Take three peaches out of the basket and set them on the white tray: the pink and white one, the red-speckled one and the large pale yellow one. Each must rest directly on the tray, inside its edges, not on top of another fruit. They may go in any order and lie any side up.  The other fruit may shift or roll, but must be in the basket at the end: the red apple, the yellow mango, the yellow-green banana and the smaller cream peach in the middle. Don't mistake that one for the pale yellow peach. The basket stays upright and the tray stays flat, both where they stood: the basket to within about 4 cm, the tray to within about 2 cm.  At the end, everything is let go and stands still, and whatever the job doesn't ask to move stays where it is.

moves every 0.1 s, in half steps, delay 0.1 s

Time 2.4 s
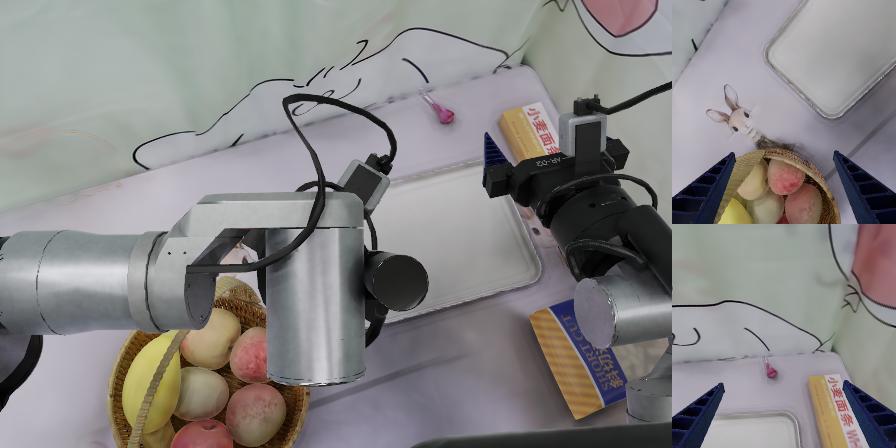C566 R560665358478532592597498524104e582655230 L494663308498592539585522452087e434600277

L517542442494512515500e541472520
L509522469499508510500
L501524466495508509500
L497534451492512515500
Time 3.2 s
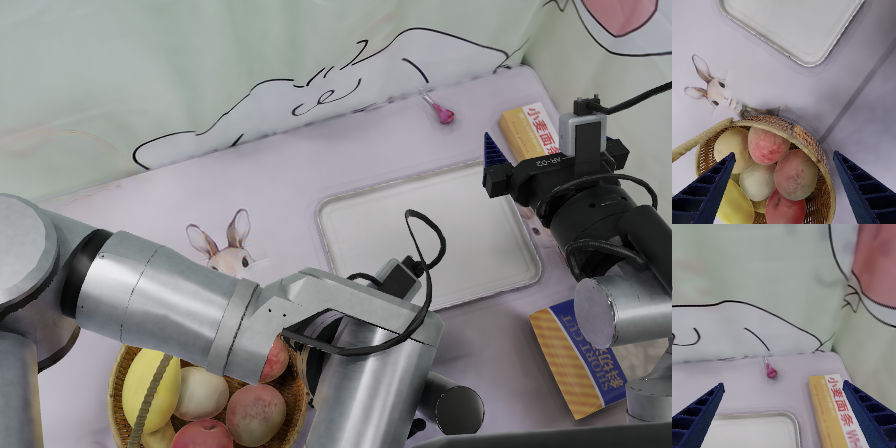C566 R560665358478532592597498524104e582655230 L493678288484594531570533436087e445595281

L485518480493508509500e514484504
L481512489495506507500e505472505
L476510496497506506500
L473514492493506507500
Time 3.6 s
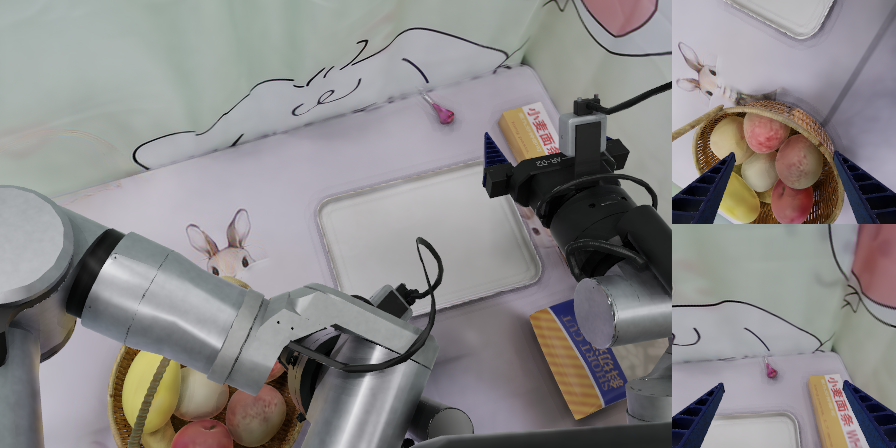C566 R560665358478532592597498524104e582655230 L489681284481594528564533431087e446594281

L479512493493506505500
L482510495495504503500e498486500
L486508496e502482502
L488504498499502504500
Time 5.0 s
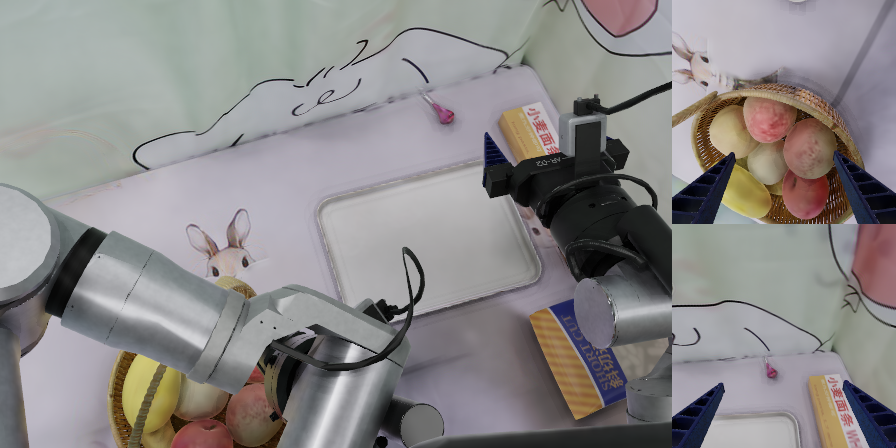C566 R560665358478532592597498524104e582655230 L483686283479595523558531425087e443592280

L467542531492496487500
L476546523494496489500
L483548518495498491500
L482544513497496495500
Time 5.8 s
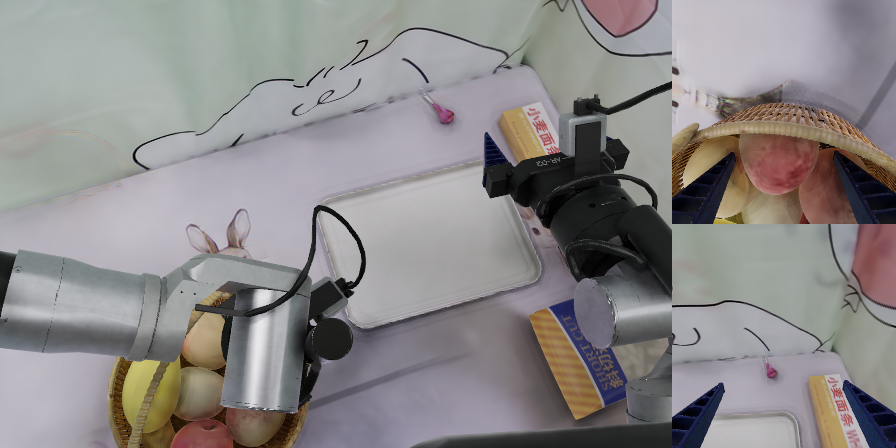C566 R560665358478532592597498524104e582655230 L476701290491598515562517424087e429598275

L496520501e495524493
L500516502
L499512504
L498512502
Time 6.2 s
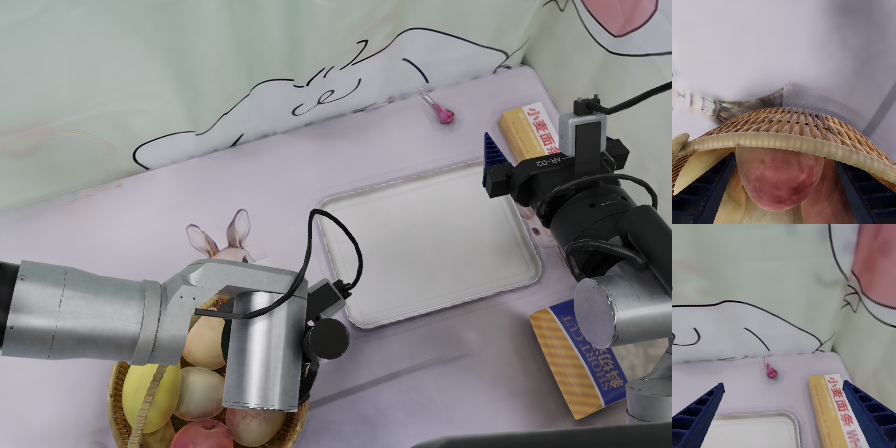C566 R560665358478532592597498524104e582655230 L475704291491598515562517424087e429601274

L496512499
L494512499
L496512501
L498508500
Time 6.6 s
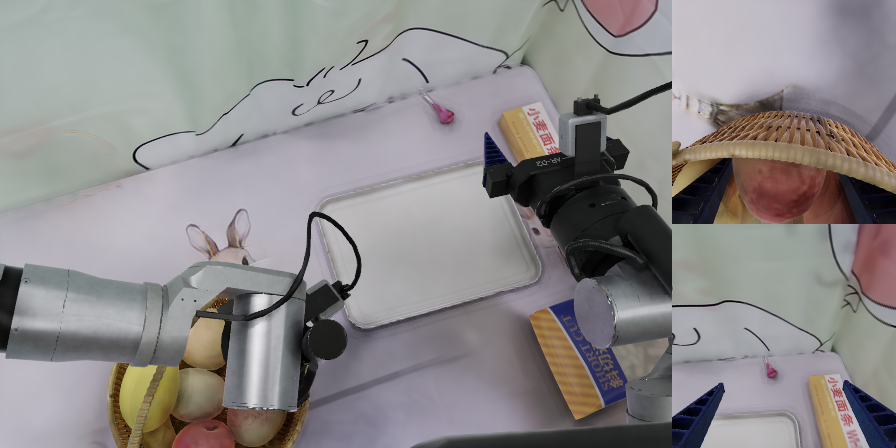C566 R560665358478532592597498524104e582655230 L475707291491598515562517424087e429602274

hold
hold
hold
L498500500500500500460
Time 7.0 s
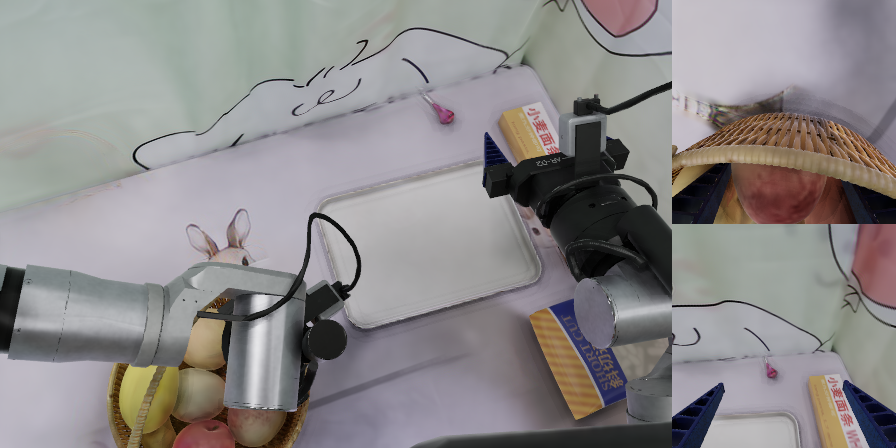C566 R560665358478532592597498524104e582655230 L475707291491598515562517424087e429603274

L498500500500500500460
L500500500500500500460
L500500500500500500460
L500500500500500500460
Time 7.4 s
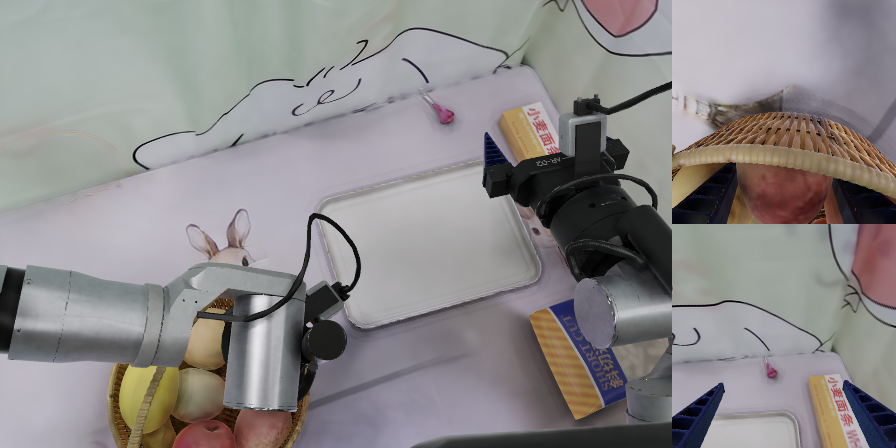C566 R560665358478532592597498524104e582655230 L475707291491598515562517423071e429603274

L500500500500500500460
L500486500
L498472500
L502462500
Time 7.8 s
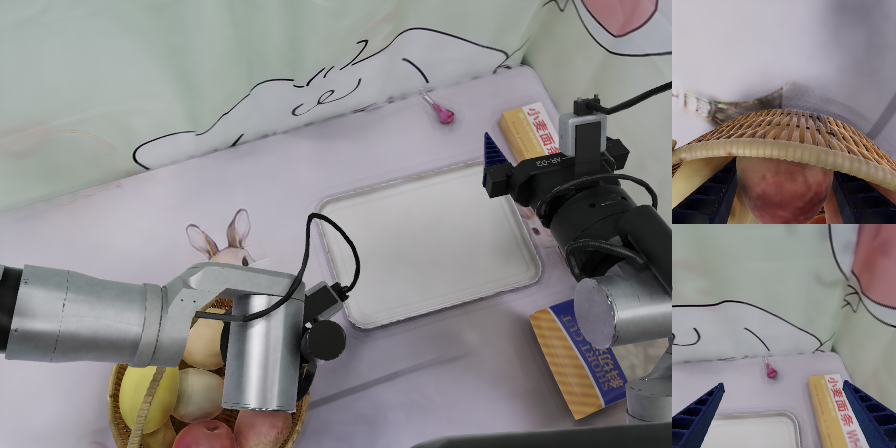C566 R560665358478532592597498524104e582655230 L474705291491599515562517424071e429601274

L503458496502502500490
L505454491502504500490
L506452485502506500490
L511446479504508503490
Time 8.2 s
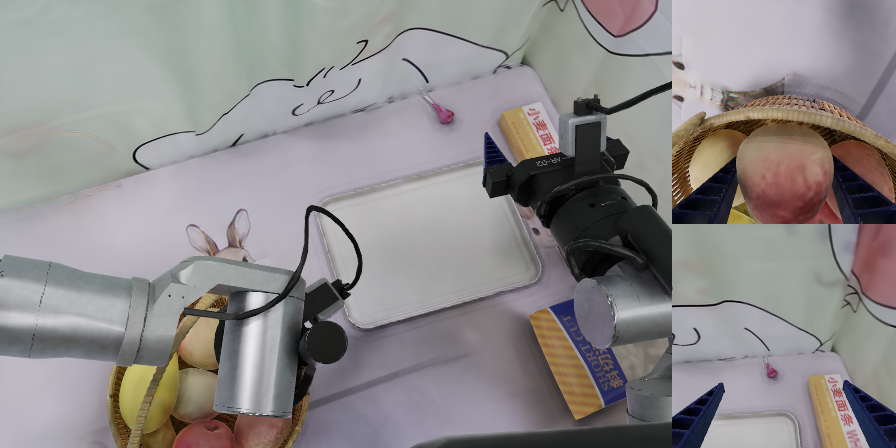C566 R560665358478532592597498524104e582655230 L475696288491598516560518422071e427596274

L514442474504508503490
L520438465506512503490e505480505
L521436457505514505490e513482508
L518462472502510500490
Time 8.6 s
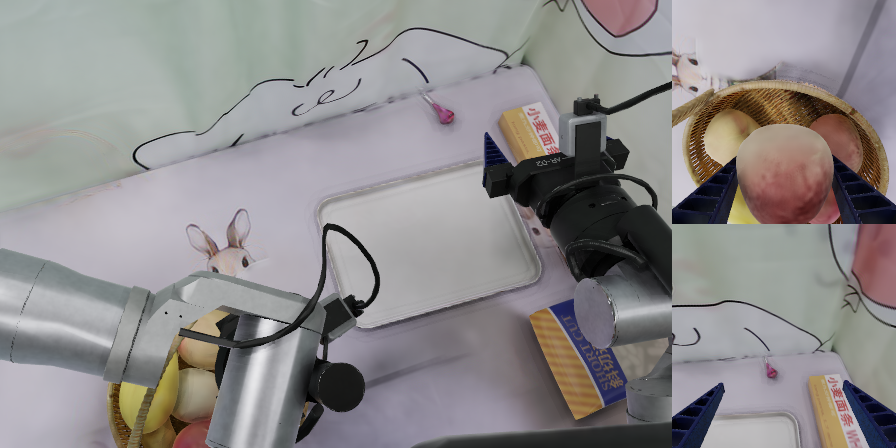C566 R560665358478532592597498524104e582655230 L478684281489597519554523419071e428592275

L509488495
hold
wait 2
L523500520500510498490
L546500541501520494490
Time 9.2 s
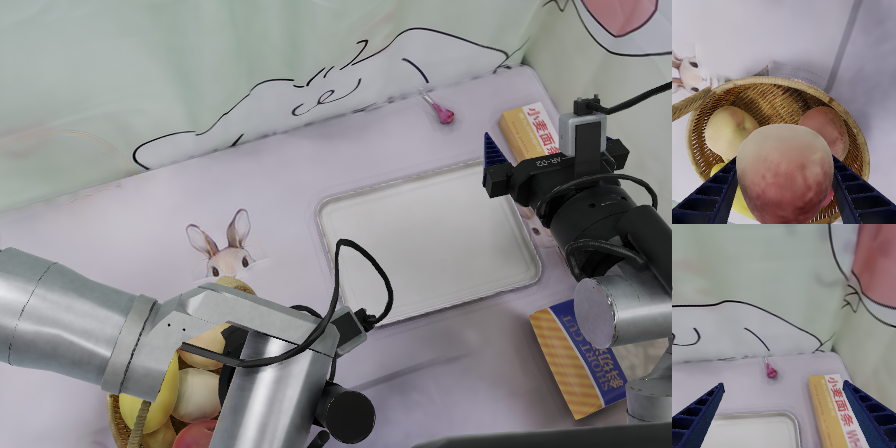C566 R560665358478532592597498524104e582655230 L480683281491598520550522416071e430591276

L551498548501520494490
L549502548503518494490
L553504548503520494490
L553504550503522494490
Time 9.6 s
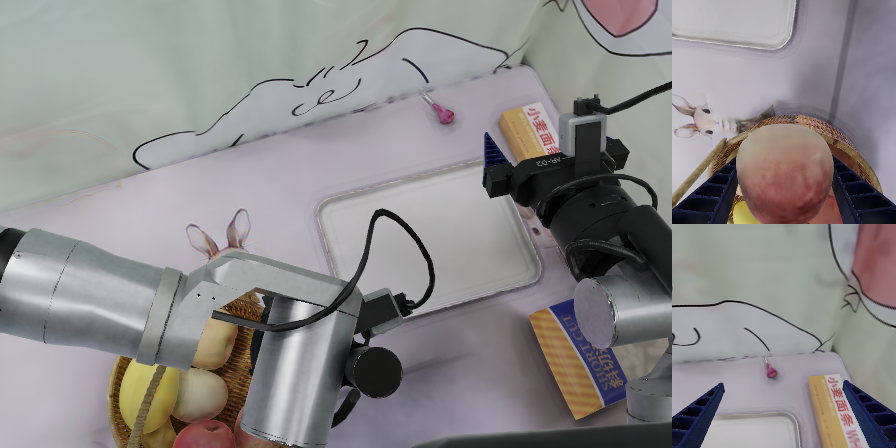C566 R560665358478532592597498524104e582655230 L490683290498598522538521410071e434591278

L551506550503520494490
L549510550505520495490
L549510550505520495490e525520506
L549512550505520495490e525524506
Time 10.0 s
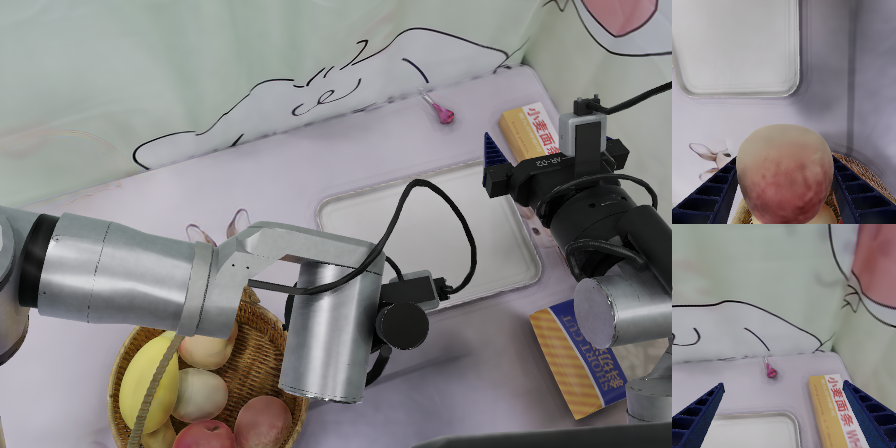C566 R560665358478532592597498524104e582655230 L502685302506597525521523405071e440593280

L551516548505520495490
L549516548505520495490
L547518550505520495490
L545520549507518497490
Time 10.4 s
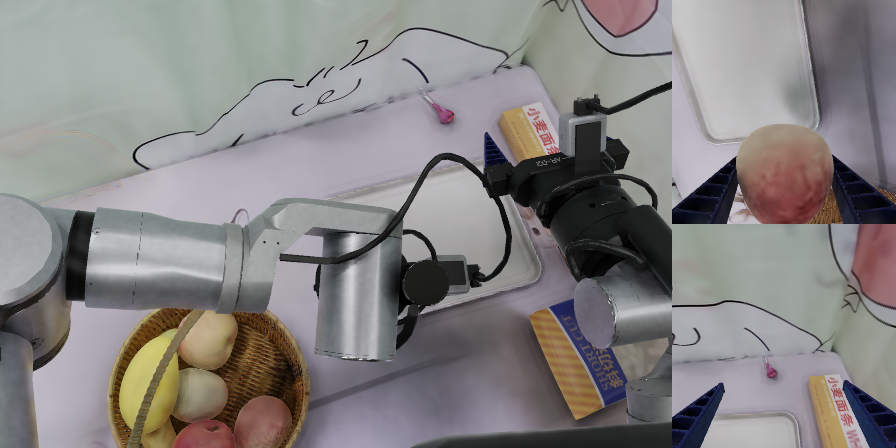C566 R560665358478532592597498524104e582655230 L512687310514596526508525404071e445596281

L545522547507518497490
L548524546507518497490
L545528547507516497490
L544530545507516495490
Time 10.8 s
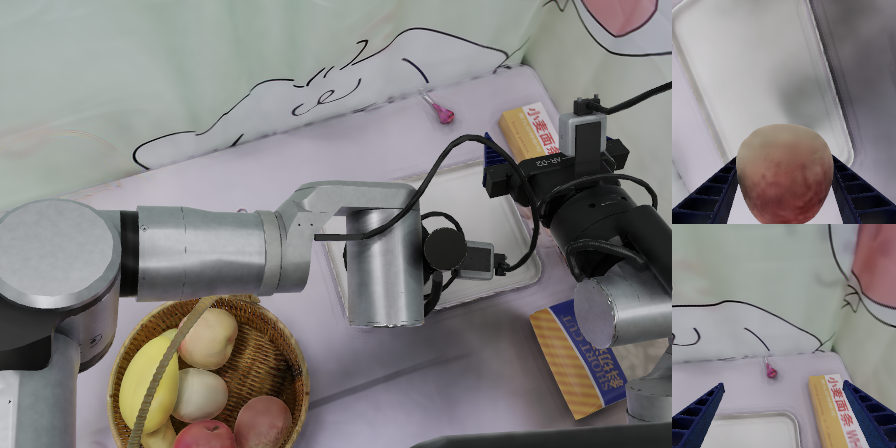C566 R560665358478532592597498524104e582655230 L523692320521594529494530405071e453600281

L540534542507514497490
L537536538505512497490
L531532533505510497490e536536489
L522526528504506499490
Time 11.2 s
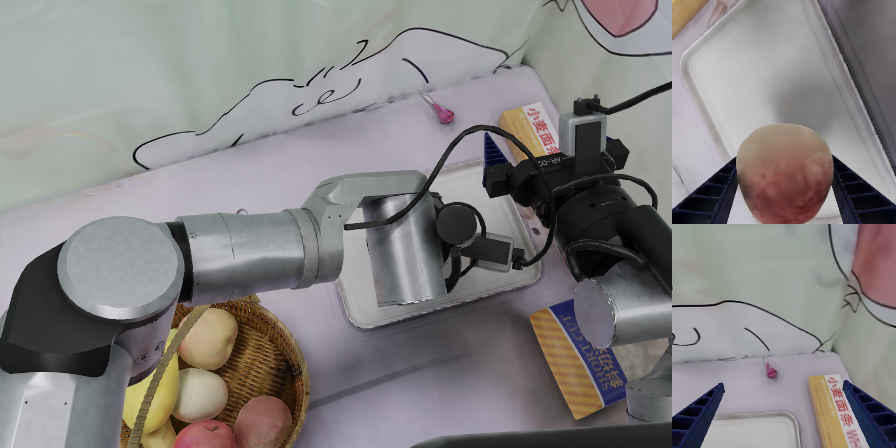C566 R560665358478532592597498524104e582655230 L532698329527591530484535408071e461606280

L518524517502504498490
L510524512
L507524507500502500490
L507518505
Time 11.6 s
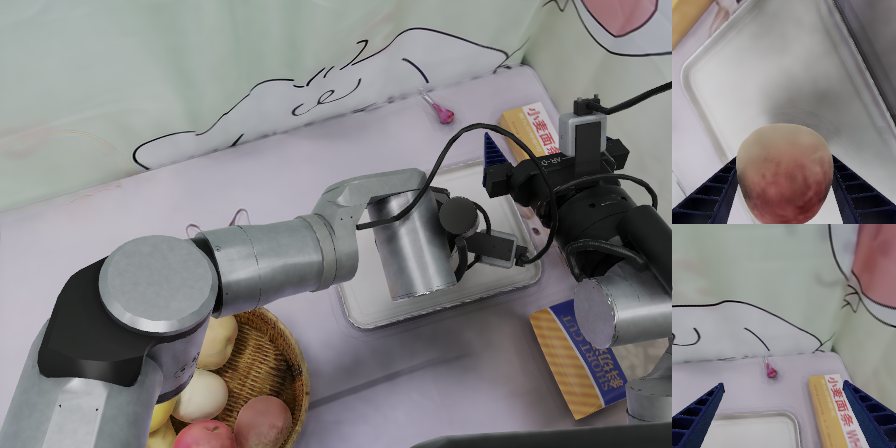C566 R560665358478532592597498524104e582655230 L535703333529591531480537409071e466611279

L503514505
L504514503
L504512503500500498490
L504512503
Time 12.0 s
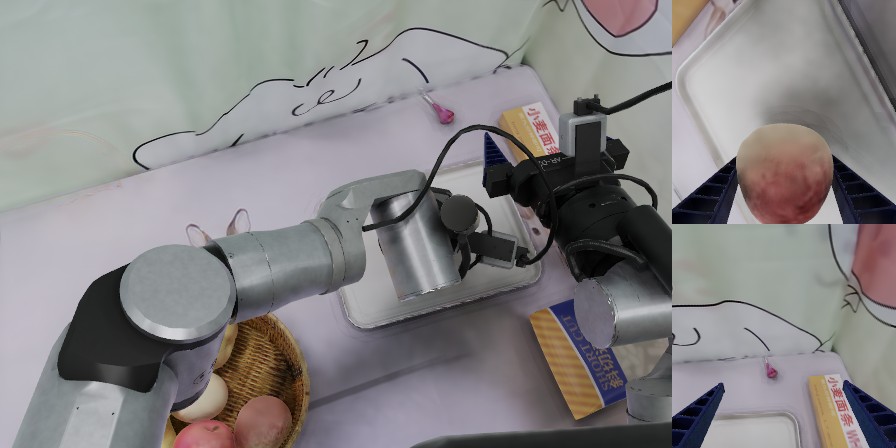C566 R560665358478532592597498524104e582655230 L536705333529590531480538409071e469612278

L502512502500502500490
L504510501
L502506500
hold
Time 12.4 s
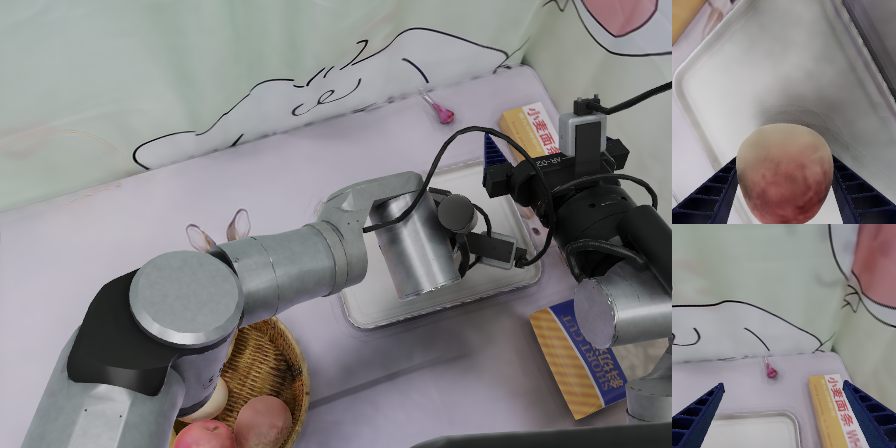C566 R560665358478532592597498524104e582655230 L537707334530590531479538410071e470614277

hold
hold
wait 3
L500500500502500500520
L500500500502500500520
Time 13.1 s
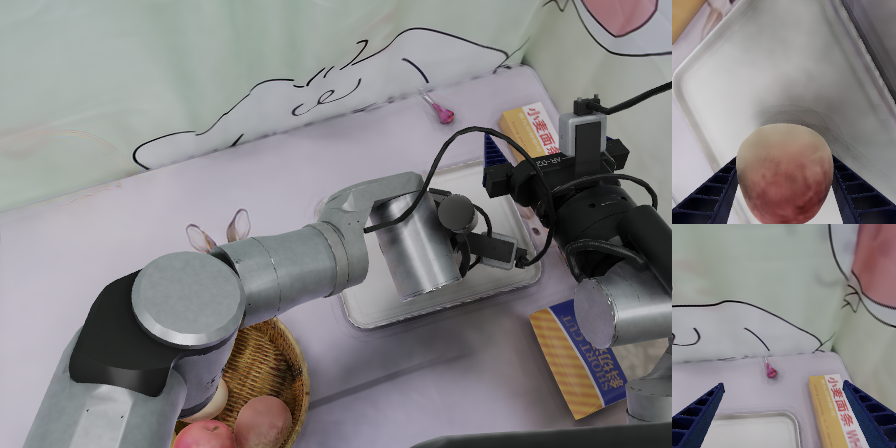C566 R560665358478532592597498524104e582655230 L537707334530590531480538410073e469613277

L489476490500502500516
L476450482
L468448469498504502500
L466458454495506503500
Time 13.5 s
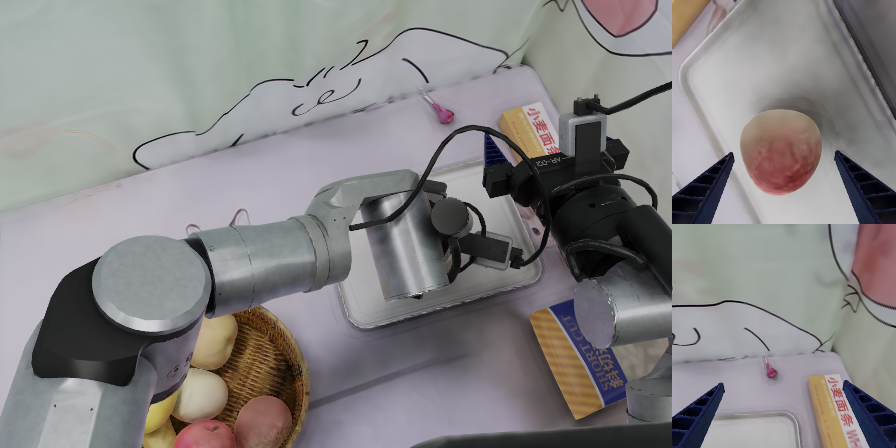C566 R560665358478532592597498524104e582655230 L533702331530590530479537410089e463610279

L460464454495506503500
L458470453496508501500
L453478452495506503500
L451484450493506505500
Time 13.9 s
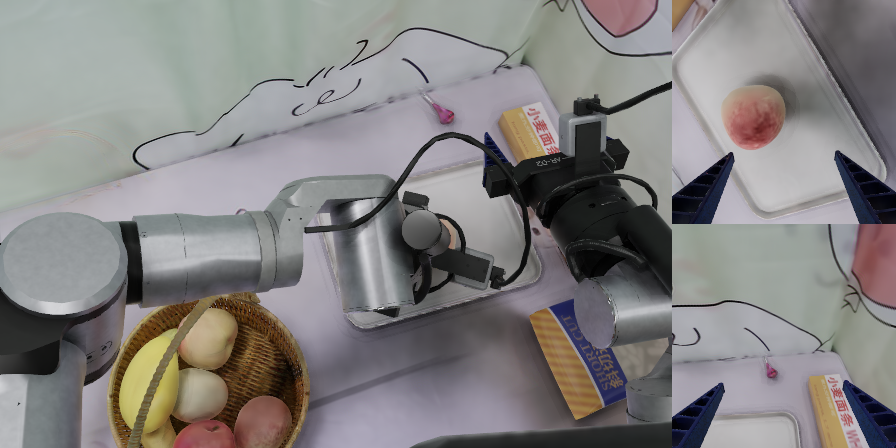C566 R560665358478532592597498524104e582655230 L523694321529592525474533409089e450603280

L469490467495504503500
L464490468495504503500
L454488457493506505500
L444490453491506509500e453490487
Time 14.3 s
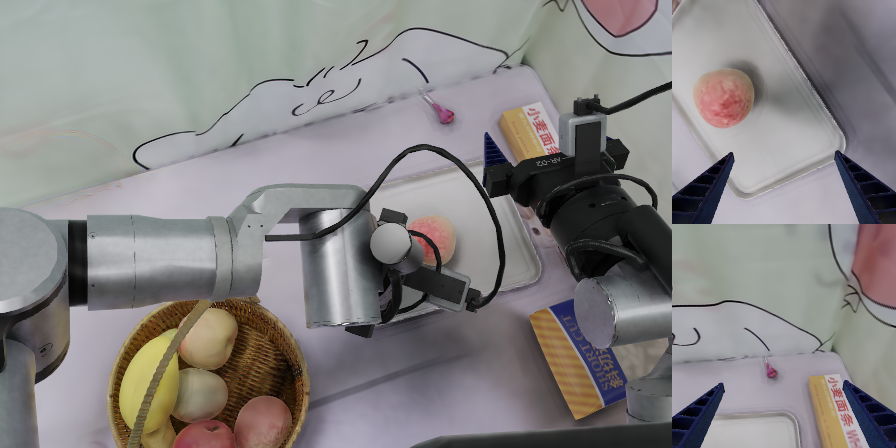C566 R560665358478532592597498524104e582655230 L516692314527594520470528409089e442600279

L466492469493504505500e471498492
L468490469493502505500
L454486459490502511500
L446484453488502512500
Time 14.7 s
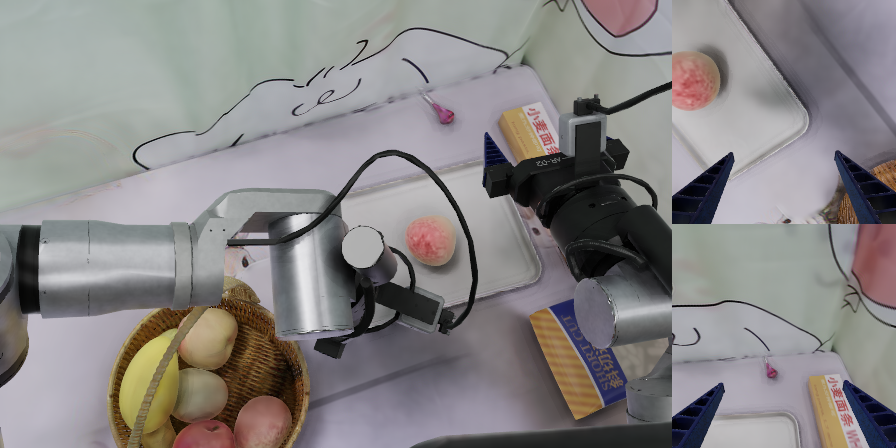C566 R560665358478532592597498524104e582655230 L507691306523596513466520408089e435598278

L466488471493502507500
L466486469490502511500
L456482455485500518500
L452480454487500518500
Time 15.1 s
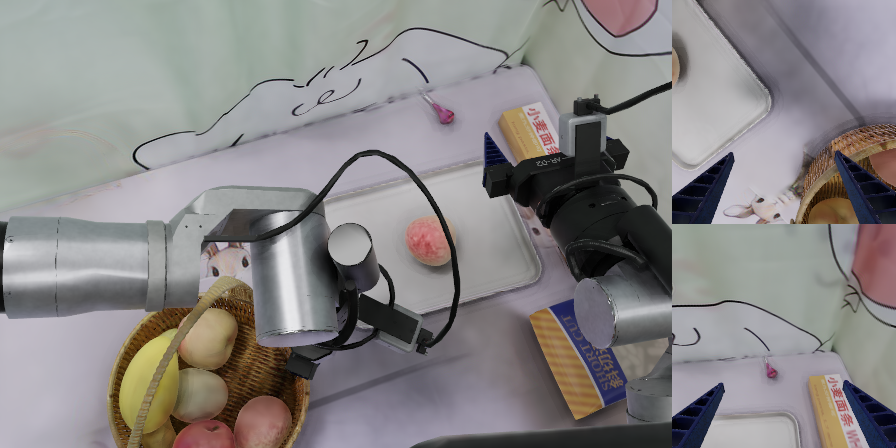C566 R560665358478532592597498524104e582655230 L498688297515599504464509407089e432594277

L472488473492500511500
L473492468492500513500
L463490452489500519500
L464488446487498520500
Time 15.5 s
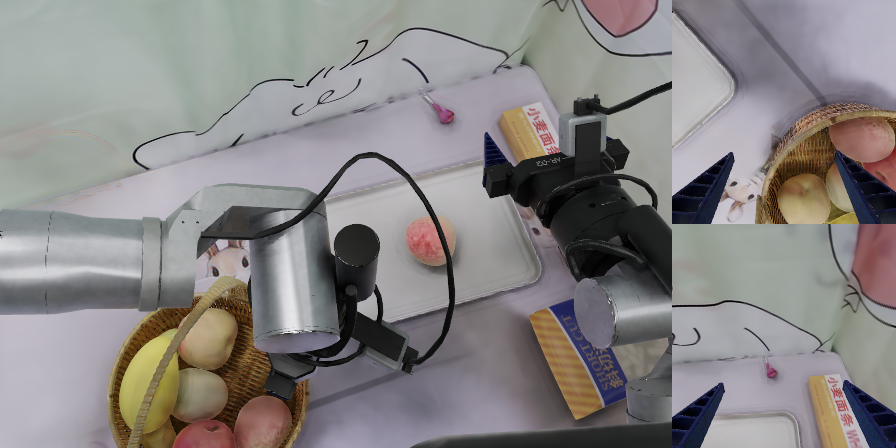C566 R560665358478532592597498524104e582655230 L490685287502600494464495407089e432591277

L478492468494498511500e502504500
L484496475497500510500e500508500
L480500469494498511500
L484500469495498509500
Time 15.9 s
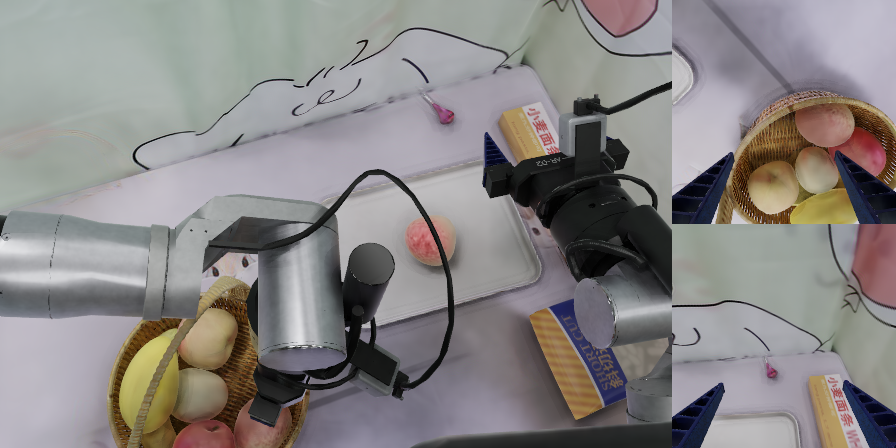C566 R560665358478532592597498524104e582655230 L486684281494599489465488407089e433591277

L485500476497500508500
L487498482499500508500
L490498484499498506500
L492500487499498504500
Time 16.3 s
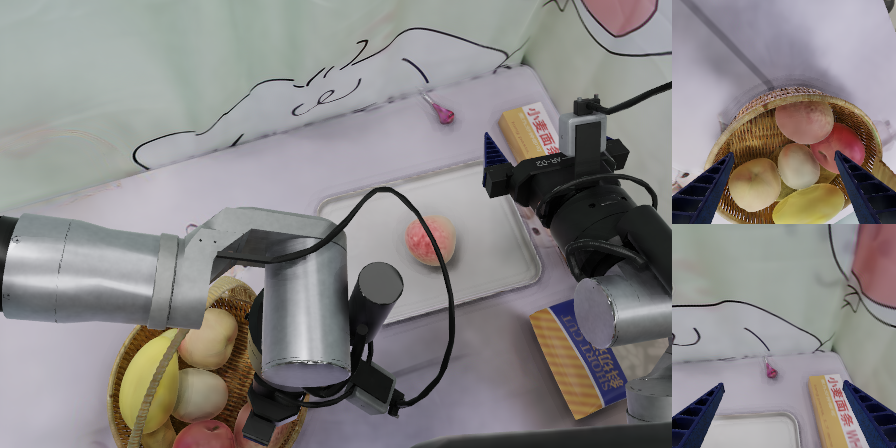C566 R560665358478532592597498524104e582655230 L483684276489598486467483407089e434591278

L492500489499500504500
L491500491499500504500
L493500491499500504500
L493498491499500506500
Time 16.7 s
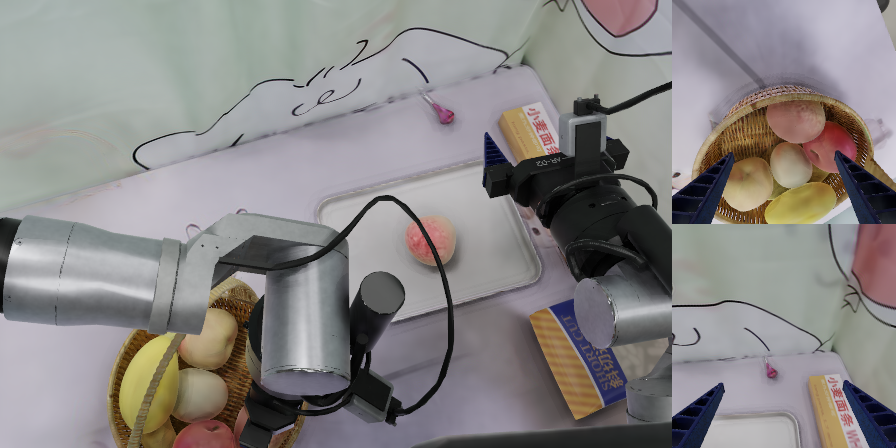C566 R560665358478532592597498524104e582655230 L482684274487598485468481407089e434591278

L495498493
L496500497
hold
hold
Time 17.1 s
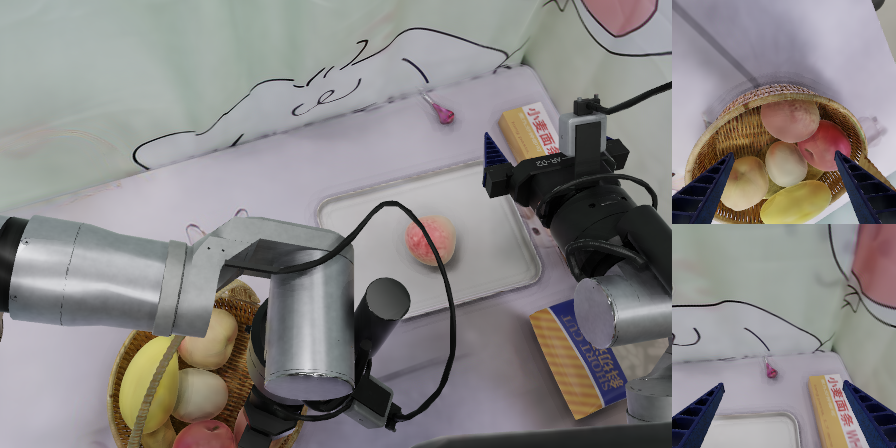C566 R560665358478532592597498524104e582655230 L482684273485598484468480407089e435591278

hold
L491528495
L484556487498500502500
L483560477
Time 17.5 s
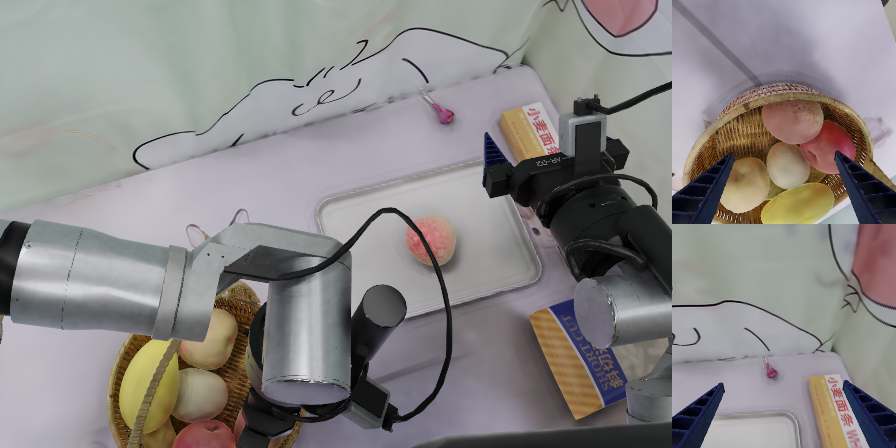C566 R560665358478532592597498524104e582655230 L480687272485598485468481407089e434593278

L488556486
L490552488
L490546488
L493536491
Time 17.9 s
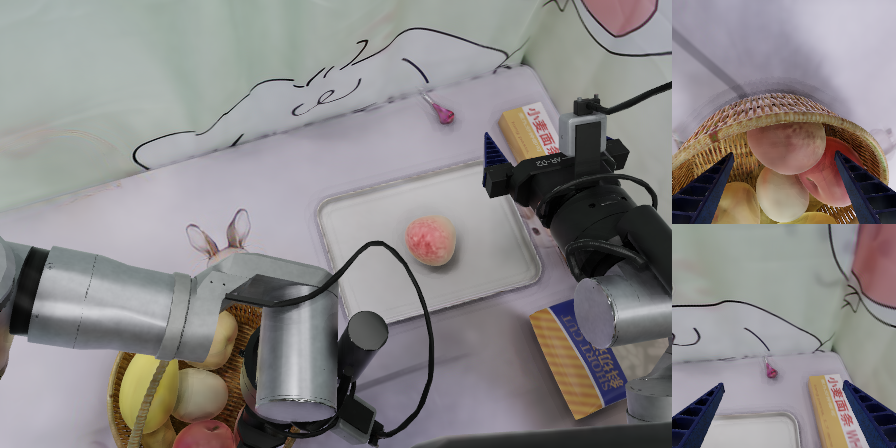C566 R560665358478532592597498524104e582655230 L478699269485597483468479408089e434599277

L497520495
L498516498
L498520498
L499520496
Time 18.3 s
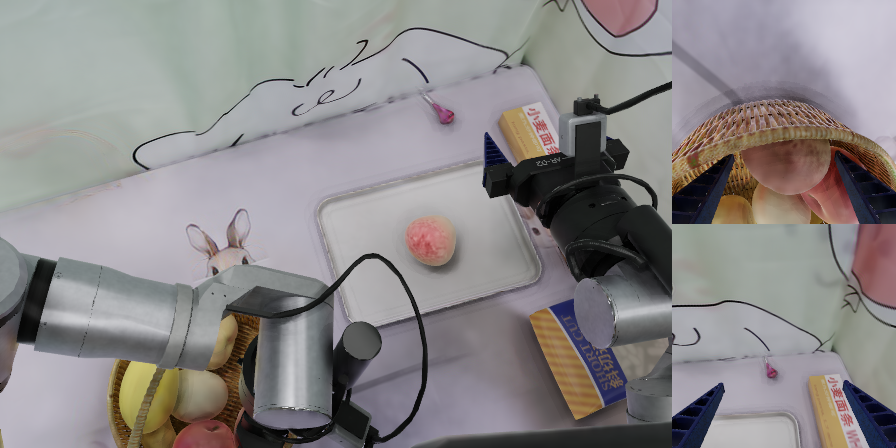C566 R560665358478532592597498524104e582655230 L477704268485597483468479408089e434603276

L498516498
L498514500
L498514498e497518493
L500512498e497518493
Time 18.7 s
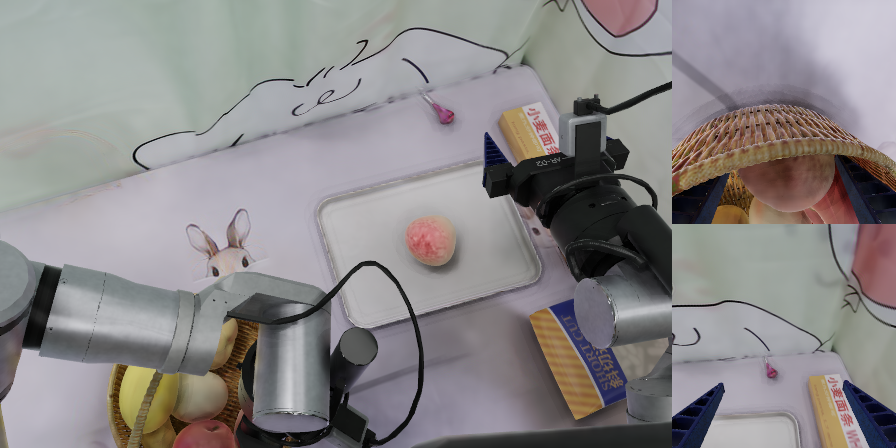C566 R560665358478532592597498524104e582655230 L476707268484597483468479408089e434605276

L500510498
L500510502
L500506500
hold
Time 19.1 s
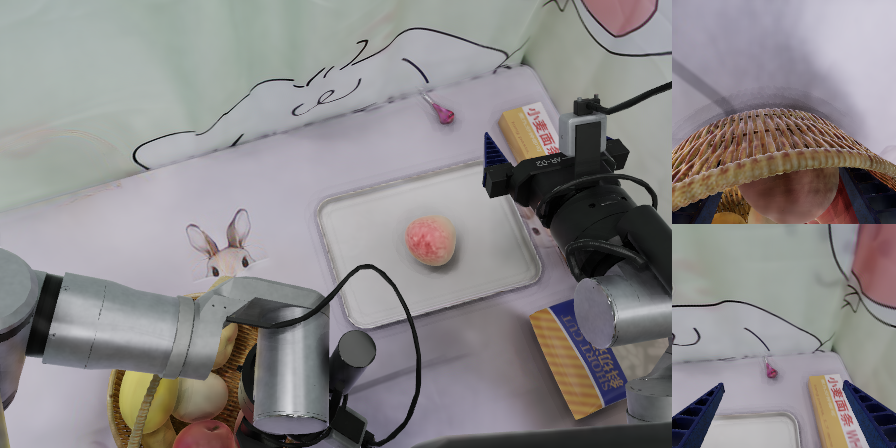C566 R560665358478532592597498524104e582655230 L476708267484597483468479408089e434607275

hold
hold
L502502500500500500460
L502500500500500500460
L500500500500500500460
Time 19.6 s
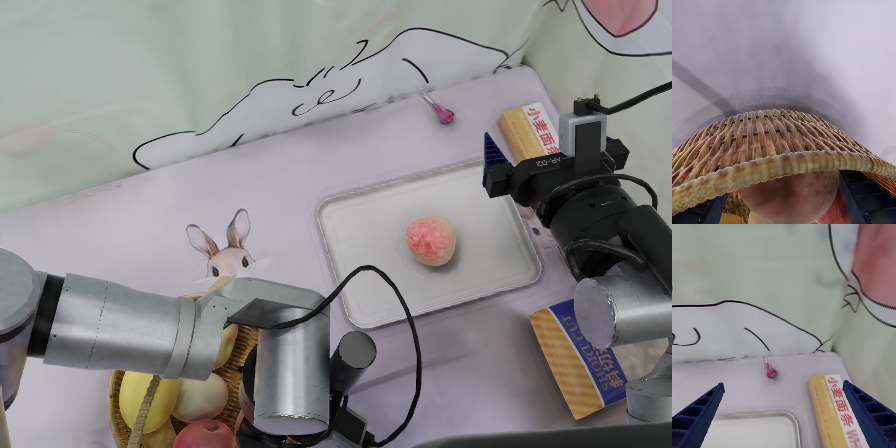C566 R560665358478532592597498524104e582655230 L476708267484597483468479408080e434607275

L500500500500500500460
L500500500500498500460
hold
L495488503
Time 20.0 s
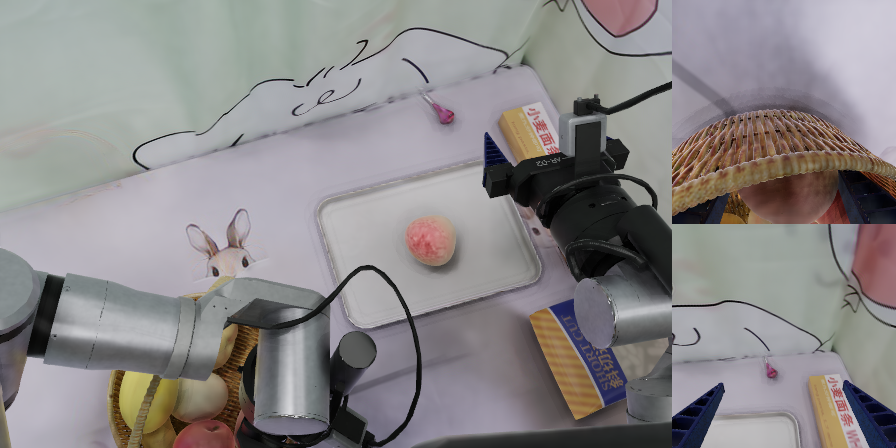C566 R560665358478532592597498524104e582655230 L476708267484597483468479408079e433606275

L489476506
L488466512
L488462512
L492458515502502500490
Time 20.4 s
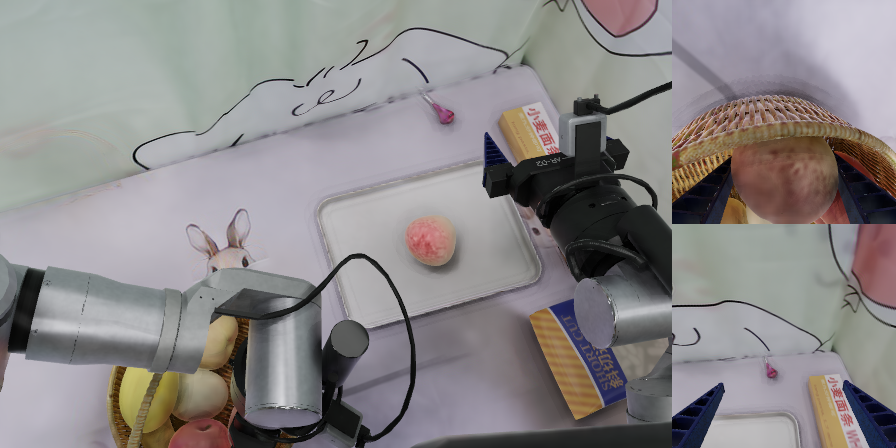C566 R560665358478532592597498524104e582655230 L474703269485597483469479407079e431602275

L493454517504502501490
L495446519504502501490
L497442522504502503490
L504434529506502503490
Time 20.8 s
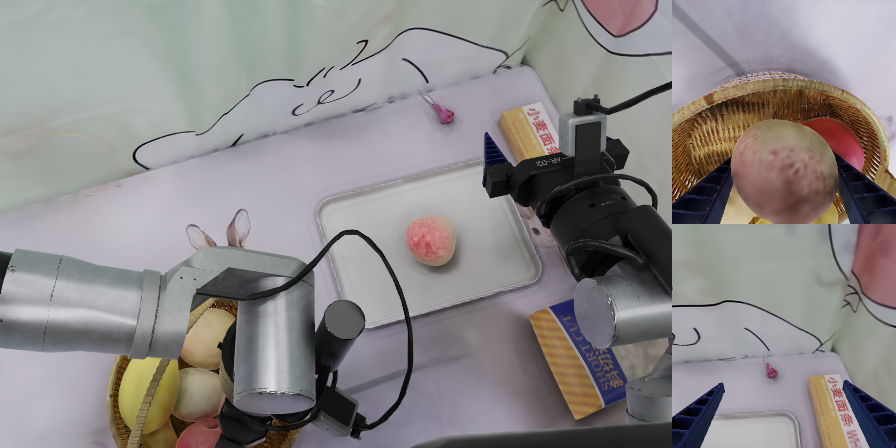C566 R560665358478532592597498524104e582655230 L473694272484598485468480407079e429597275

L507428533508504501490
L505456523506502499490
L501486508e496500497
hold
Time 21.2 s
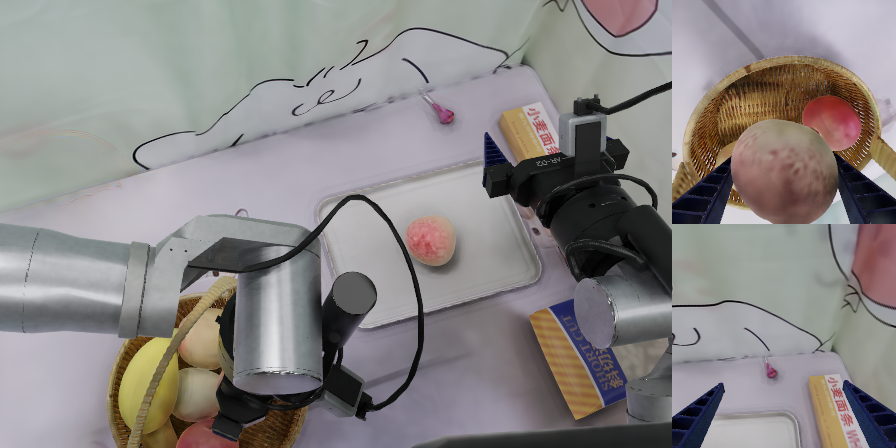C566 R560665358478532592597498524104e582655230 L474683277483598489467484407079e429590275

hold
hold
hold
L516498525504500499490
L537496548507500497490
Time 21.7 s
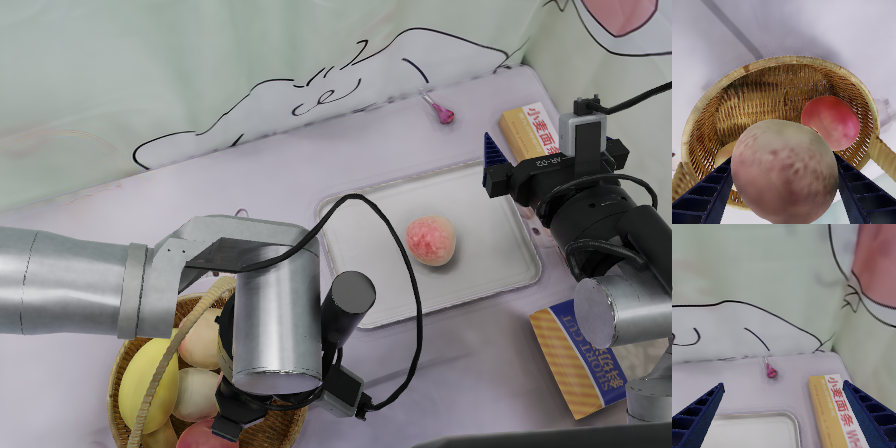C566 R560665358478532592597498524104e582655230 L475683278484598489467484407079e430591276

L543494553509500495490
L543496553507500493490
L544498557507502493490
L544496557509500493490
